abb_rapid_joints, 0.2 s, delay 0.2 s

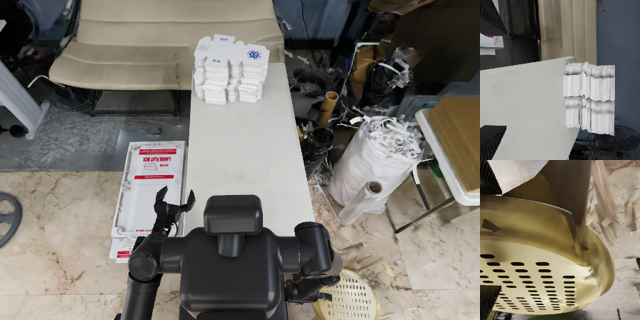R joints -5 -29 107 -51 -108 -15 -67, -52 -461 -325, -10 -75 -66, -8 -65 76, 108. L joints 47 14 10 -143 13 15 -5, 373 230 118, 95 -16 -27, -17 -99 -1, 108. Camera -190 -10 1261, 52 -2 -85, -2 -100 1
T_ROB_R: MoveAbsJ [-5.4,-29.0,106.5,-51.4,-108.1,-15.1,-66.6], vmax, fine, tool0;
T_ROB_R: g_MoveTo 107.8;
T_ROB_L: MoveAbsJ [47.2,13.8,9.6,-143.0,13.3,15.5,-4.5], vmax, fine, tool0;
T_ROB_L: g_MoveTo 107.8;

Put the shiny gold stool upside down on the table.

T_ROB_R: MoveAbsJ [-4.3,-26.9,106.2,-44.8,-109.0,-14.1,-62.5], vmax, fine, tool0;
